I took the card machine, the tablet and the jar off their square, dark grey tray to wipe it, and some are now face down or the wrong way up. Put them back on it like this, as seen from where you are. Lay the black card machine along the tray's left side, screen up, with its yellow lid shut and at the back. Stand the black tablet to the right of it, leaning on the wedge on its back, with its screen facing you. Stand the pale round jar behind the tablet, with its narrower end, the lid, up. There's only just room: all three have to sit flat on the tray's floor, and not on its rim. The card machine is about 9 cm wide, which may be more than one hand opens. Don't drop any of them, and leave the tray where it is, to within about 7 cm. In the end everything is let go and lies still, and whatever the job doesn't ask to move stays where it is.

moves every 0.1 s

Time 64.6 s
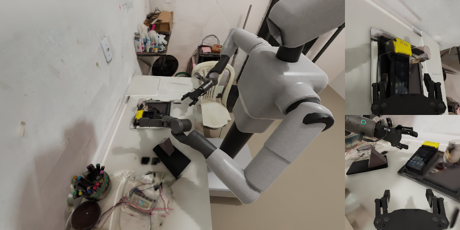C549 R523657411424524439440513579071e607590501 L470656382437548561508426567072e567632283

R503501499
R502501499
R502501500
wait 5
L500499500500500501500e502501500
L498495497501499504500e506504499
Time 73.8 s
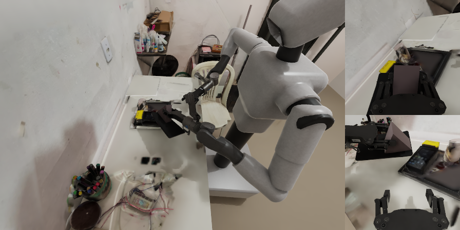C549 R523658410424524439441513579072e608590501 L495642383434523572573543553047e599645286

L500491510499501503490
L501491511499501503490
L500491510499501504490
L500491510499501503490
L500492509499501503490
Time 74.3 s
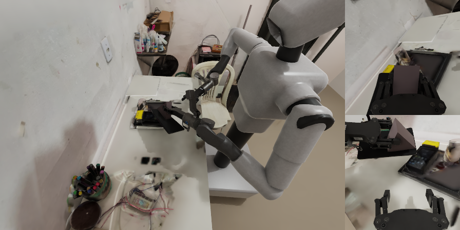C549 R523658410424524439441513579072e608590501 L495640387434523572572547551047e596646288

L500493508499501503490
L500493507
L499493506500501502490
L499494505
L500495505499501502490
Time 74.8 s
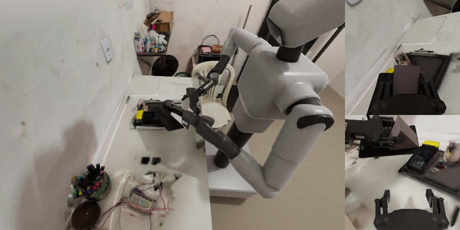C549 R523658410424524439441513579072e608590501 L495639390435523572572550549047e594646289

L500495505
L500494505
L500494504500500502490
L500495504
L500494504
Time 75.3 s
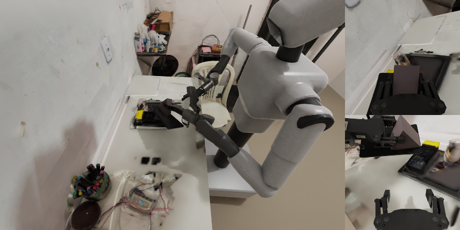C549 R523658410424524439441513579072e608590501 L495639392435523572571552548047e593646289

L500494504500501502490
L499494504
L499494504
L500495504500500502490
L500495504
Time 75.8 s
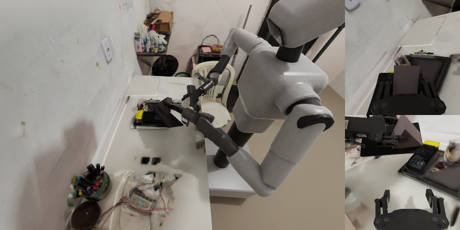C549 R523658410424524439441513579072e608590501 L495638393435523572570553547047e592646290

L500495504500501501490
L499494503
L499495502
L500496501
L500497501
L500497501
L500497501
L500497501
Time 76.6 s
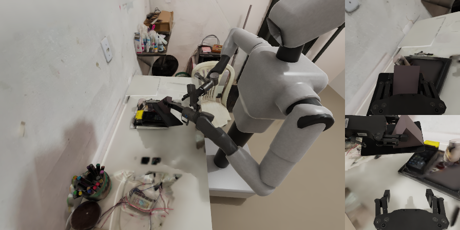C549 R523658410424524439441513579072e608590501 L495637394435523573571554546047e591646291

L500498500
hold
hold
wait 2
L498500500499499501490e498500500
L493500500497498505490e494498499
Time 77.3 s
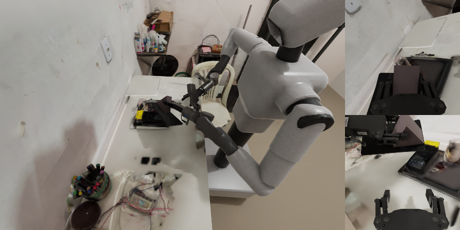C549 R523658410424524439441513579072e608590501 L494636394434522572569556546047e590646291

L487499502494498509490e488497499
L480499503491497513490e481494498
L475495503489497518490e476492498
L473491505486497523490e471489497
L472486506484497528490e467485496
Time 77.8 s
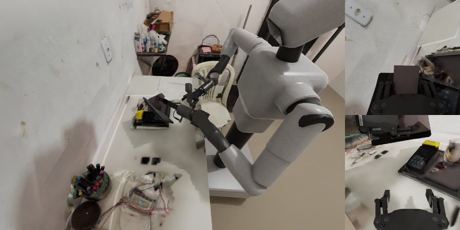C549 R523658410424524439441513579072e608590501 L483632396424511565544582537047e580642290

L474480510483499532490e464482496
L477476512482500536490e463478495
L483474514481502540490e462474495
L491475517479505542490e462470494
L499480519477508544490e464466494
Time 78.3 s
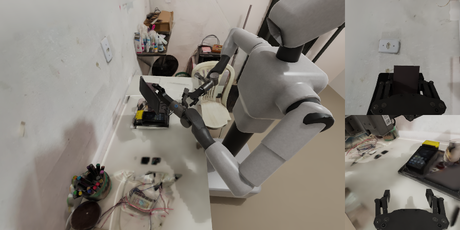C549 R523658410424524439441513579072e608590501 L476619404431480569478597507047e562630287

L505487518476511544490e466463494
L510500514474514543490e469460493
L512514506472516541490e472457492
L510529496469517538490e476456492
L505540482467518535490e480455492
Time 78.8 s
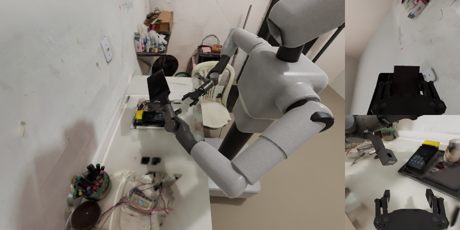C549 R523658410424524439441513579072e608590501 L485624409475484595417554487047e548611284

L498547467467517531490e484456492
L489550451466516526490e488457492
L483549438466514521490e491459493
L476543428467510517490e495462493
L474535423469508513490e498465493
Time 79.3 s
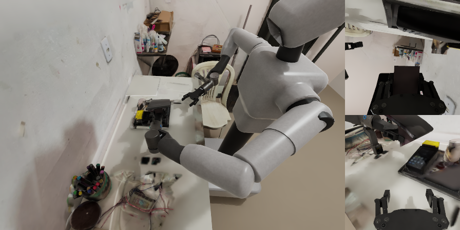C549 R523658410424524439441513579072e608590501 L483650382501538593401512496047e543591281

L474525422472506510490e499470494
L476516427476503508490e501474494
L479509437481501506490e502479494
L484504452486500504490e502485496
L489501470492500502490e501491498
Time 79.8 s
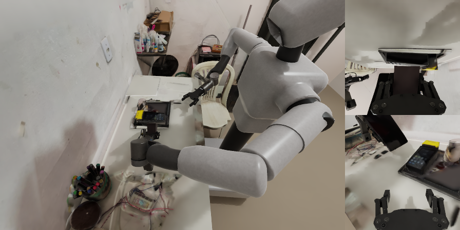C549 R523658410424524439441513579072e608590501 L475658353502568573400502500047e543581279

L494498487497500501490e501496499
L496499495
L497498499
L497498500
L497498500
L497498500
L497498499
L498498500
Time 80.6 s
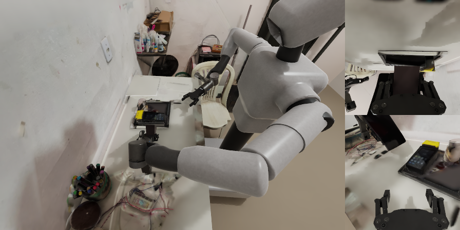C549 R523658410424524439441513579072e608590501 L474657350501569572400501500047e543580279

L499499500
hold
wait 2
L496505499500498500490
L493510498499497500490
L493514497499497500490
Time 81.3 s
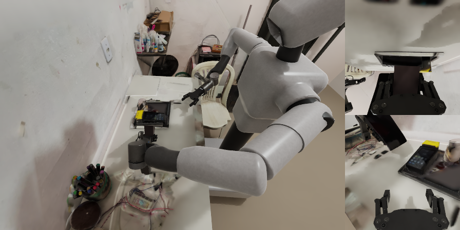C549 R523658410424524439441513579072e608590501 L472659350499569572400500498047e543581279

L494516498498498500490
L493516497498497500490
L496511498
L497512497
L495514498499498499490
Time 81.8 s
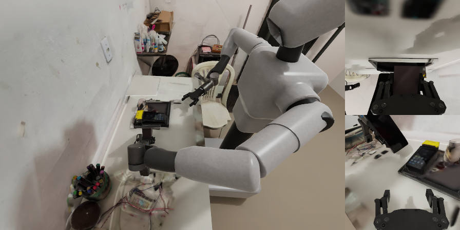C549 R523658410424524439441513579072e608590501 L468664349496570571400500494047e542584282

L494516498498497499490
L494516497498497500490
L494516496498497500490
L497512497
L499513499
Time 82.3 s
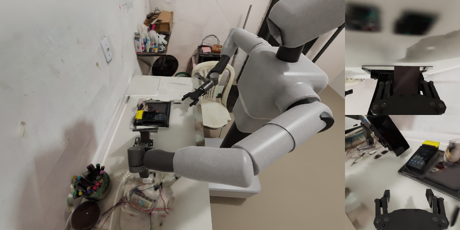C549 R523658410424524439441513579072e608590501 L465670348492572569401499490047e540587284

L498515499499499499490
L500513498
L501512499
L501513499
L502511500500500500516
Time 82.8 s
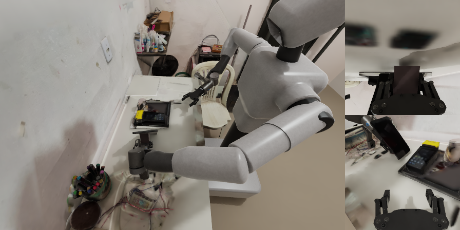C549 R523658410424524439441513579072e608590501 L465675348492572569401499489047e540590287

L502506500500500500516
L502503499500500500514
L502503498
L502503498
L502503498
L502503498
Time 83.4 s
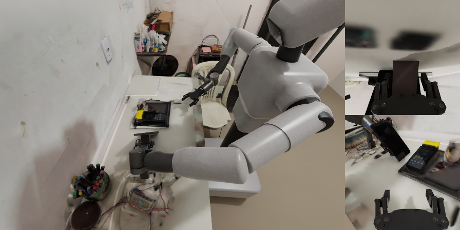C549 R523658410424524439441513579072e608590501 L465675349492572569401499489061e540590286

L502498494499500499511
L502494490499500499511
L501490488499500500508
L501489488
L501488489
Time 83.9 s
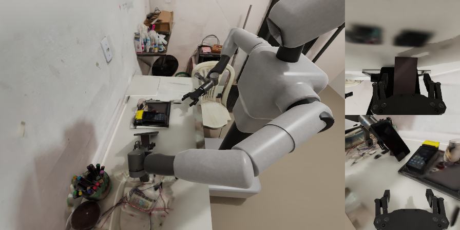C549 R523658410424524439441513579072e608590501 L465671344492572569401500489071e541588283

L500493493
L501493493
L502492492
L501489489
L501489489
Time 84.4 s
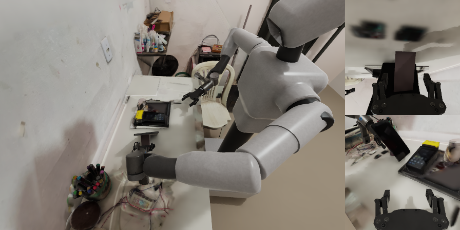C549 R523658410424524439441513579072e608590501 L466667340492572569401500489071e542585280

L501489488
L501494493
L500498497
hold
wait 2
L504501500501499498500e501500498
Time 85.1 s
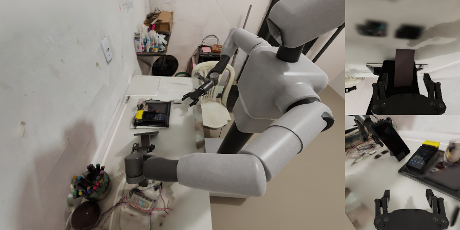C549 R523658410424524439441513579072e608590501 L466665338492572569401500489071e544584278

L514501502503497494500e504499494
L528502505506494487500e508498487
L542503507508492481500e512497483
L556501509510491475500e516496479
L569497512512490469500e520495475
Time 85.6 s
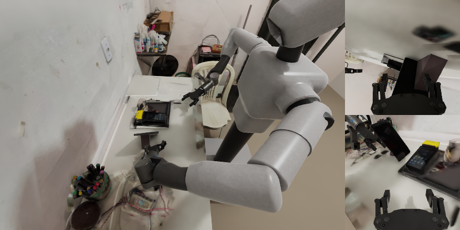C549 R523658410424524439441513579072e608590501 L485665342504562578408533478071e549582271

L578490515514489464500e523495474
L585482518515490460500e526495473
L587472520515491458500e528496474
L584462522516492458500e530497475
L578453521517494459500e530497478
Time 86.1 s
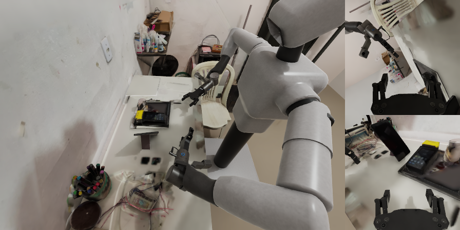C549 R523658410424524439441513579072e608590501 L526651352522527594460590483071e562580258

L569448519518496461500e528498481
L556447516517497466500e525499484
L544452511514498472500e522499487
L531461507511499479500e517499491
L518476504507500487500e510500495
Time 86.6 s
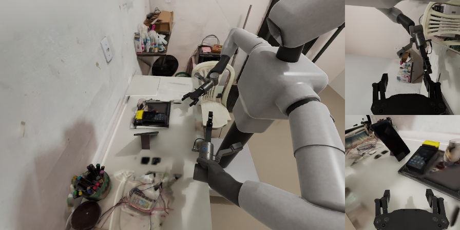C549 R523658410424524439441513579072e608590501 L549628359522491597510599507071e573580252

L507490502503500495500e504501498
L502497500
L501499500
hold
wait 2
L499499501e498501501
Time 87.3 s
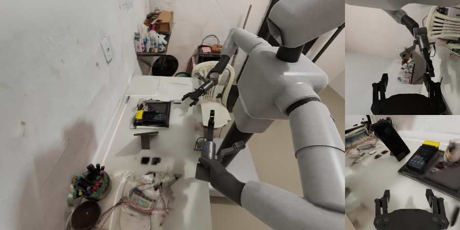C549 R523658410424524439441513579072e608590501 L550626359522489597513599508071e574580251

L497496504502499497500e497503502
L494492508504498494500e494506503
L492489512507497491500e491509505
L488486515509496489500e490513506
L484484517510495486500e489516507
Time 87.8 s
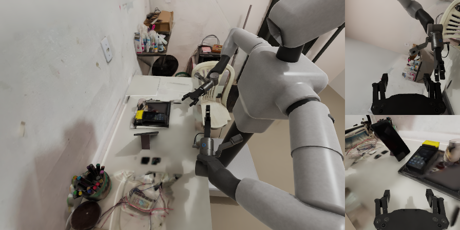C549 R523658410424524439441513579072e608590501 L545620364513475596526594521071e571584253

L481483518512495483500e489520508
L478482518514494481500e489524509
L474483516516492479500e491527510
L470485513517491476500e493530511
L466489509518491474500e497534511
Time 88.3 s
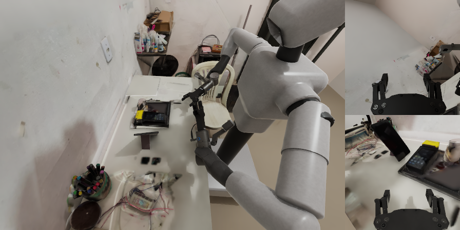C549 R523658410424524439441513579072e608590501 L530611371485450585552569550071e567596258

L462494505519490473500e500537512
L459501499520489472500e504538513
L459508493520488471500e508539513
L460517487520487471500e513538512
L462525481521487471500e517537512
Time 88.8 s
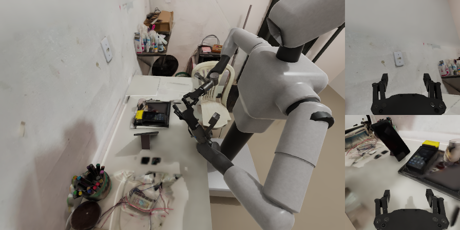C549 R523658410424524439441513579072e608590501 L508614367440443556560515579071e571614263

L465533477520487471500e520535512
L470540474519487472500e523532511
L476544472517487474500e524529511
L482547472516487476500e524525510
L489545473514488479500e523521509
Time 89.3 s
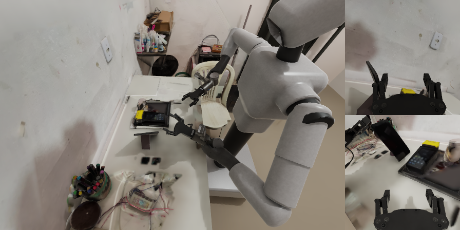C549 R523658410424524439441513579072e608590501 L494634353409466524535465587071e581628268

L494542477512489482500e522517508
L497536480509491485500e518513506
L499527485507494489500e514509504
L500516492504497494500e509505503
L501506498502498498500e504503502
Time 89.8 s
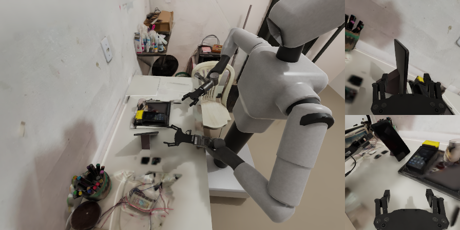C549 R523658410424524439441513579072e608590501 L493648345402483509517449585071e588633271

hold
hold
hold
hold
L497504504500498494473
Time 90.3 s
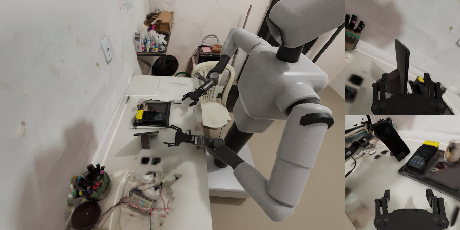C549 R523658410424524439441513579072e608590501 L493649345401485508515449585067e588634271

L493507508500496489473
L494502510501497491482
L493501510502497491500
L492504510501495489500
L493500510501496492500
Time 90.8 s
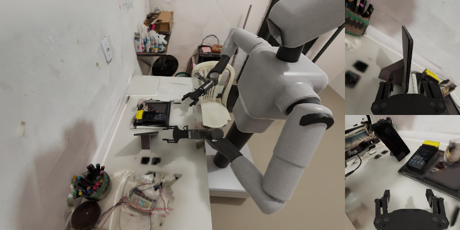C549 R523658410424524439441513579072e608590501 L490653349400504501498447585046e586637276

L491498507501498495500e502509512
L487500504500499496500e503508511
L490501502501498497500
L489501500
L486501500
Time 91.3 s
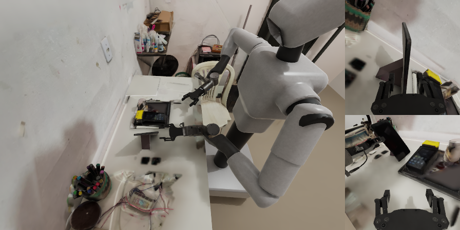C549 R523658410424524439441513579072e608590501 L485653351400510498493446584046e585640280

L488499499
L488499500
L486500500
L488499499e500503504
L488498499e500503505
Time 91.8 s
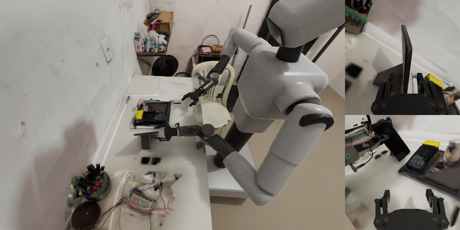C549 R523658410424524439441513579072e608590501 L479653351400509499494446584046e583640282

L487501500
L489501500
L494498500499500500460
L498498500499500500460
L498499499500500500467
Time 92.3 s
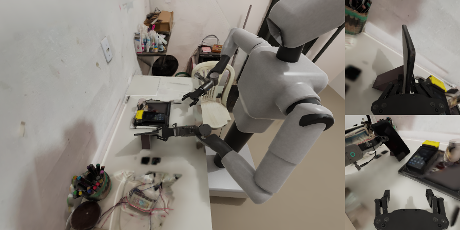C549 R523658410424524439441513579072e608590501 L476654351400510498493447584013e582640283

L499498500500500501487
L499499500500500501488
L499499500500500500488
L500499500500501500488
L500493501
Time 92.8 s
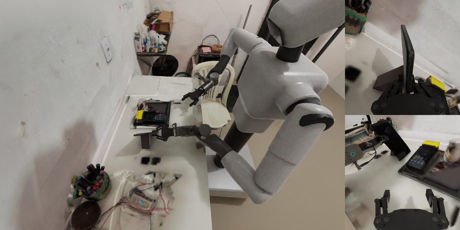C549 R523658410424524439441513579072e608590501 L476654351400510499494447584012e582640283

L500487500
L499482500
L498481499
L499482501501502501490
L499482502501503501490
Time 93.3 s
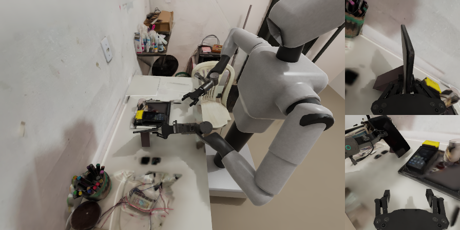C549 R523658410424524439441513579072e608590501 L476648351401511501495447584012e581639281

L499480502500504502490
L498480503500504502490
L499482502500504501490
L499482503500505501490
L499481504500507501490
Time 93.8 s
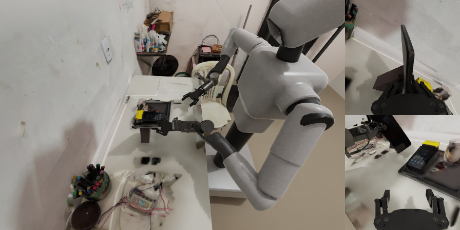C549 R523658410424524439441513579072e608590501 L476642353401511509502447585012e580635277

L499480505500508501490
L499480505500507502490
L499480505500507502490
L499481505501507501490
L499480504501507502490
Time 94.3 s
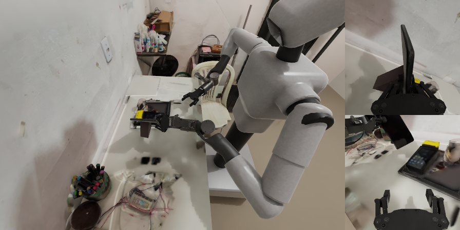C549 R523658410424524439441513579072e608590501 L476635356403511522513446583012e579631272

L499480505500508502490
L499481504500508501490
L499480504500507502490
L499479504500507502490
L500480505500507501490
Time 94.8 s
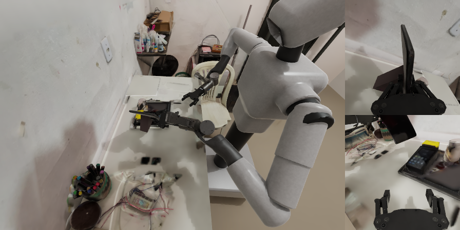C549 R523658410424524439441513579072e608590501 L477628359407511535524447581012e579625267

L499479504500507502490
L499480505501508502490
L499481504500507501490
L499480504500507501490
L500479505501507502490
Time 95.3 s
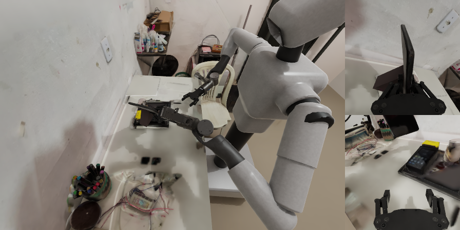C549 R523658410424524439441513579072e608590501 L477621363412511547535446577012e578621263

L499479504500507502490
L500481505500508502490
L499479504501507502490
L498487501500504501490
L498492498
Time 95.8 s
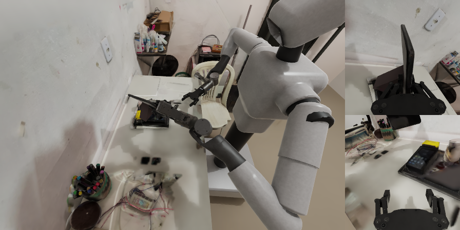C549 R523658410424524439441513579072e608590501 L477615365418510556543447573012e577617261

L499496498
L499496499
L499496500
L499496500
L499497499
L500498500
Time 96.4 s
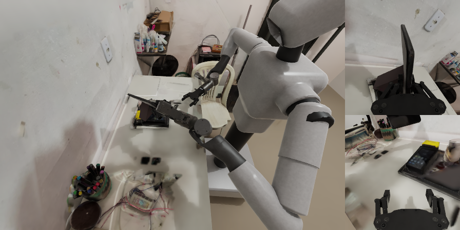C549 R523658410424524439441513579072e608590501 L477614365418510556544447573012e576617261

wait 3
L499501502e499501501
L497505508501502500490e496502504
L496511517502506499490e491503507
L495517526503509498490e486503510
L494521533503512497490e481503514
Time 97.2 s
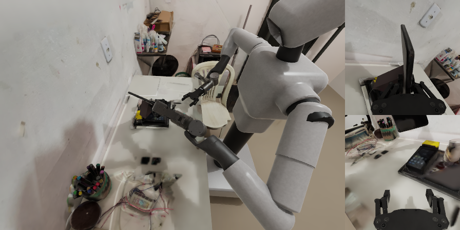C549 R523658410424524439441513579072e608590501 L475618372424509564550444566012e572617264

L494524539503514497490e477502517
L496525544503516497490e474501520
L499526547502518498490e471498523
L501526547502519498490e469495525
L502525544502519499490e468492527
